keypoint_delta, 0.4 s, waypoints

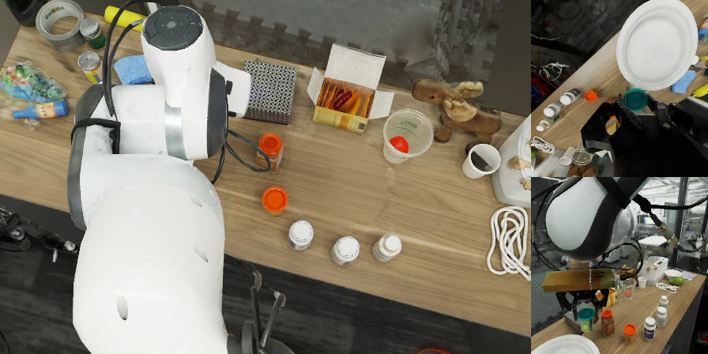R -116 882 355, -4 100 2, -59 -4 81, 51. Camera 1082, 0 96 30, 100 0 0

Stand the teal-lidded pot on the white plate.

R338487546486498526533503462
